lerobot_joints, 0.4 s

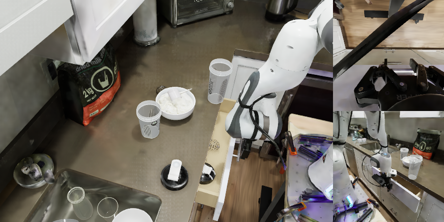R joints -9 23 12 -156 78 184 -78, 311 -63 -135, 2 2 -100, -4 100 2, 65. Camera 402 688 836, 23 -65 -72, -94 -33 0
{"j1.pos": -9.4, "j2.pos": 22.8, "j3.pos": 11.8, "j4.pos": -156.4, "j5.pos": 78.1, "j6.pos": 183.8, "j7.pos": -77.8, "grip.pos": 74}

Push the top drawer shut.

{"j1.pos": 0.6, "j2.pos": 27.5, "j3.pos": 2.5, "j4.pos": -146.9, "j5.pos": 69.7, "j6.pos": 182.4, "j7.pos": -67.7, "grip.pos": 73}
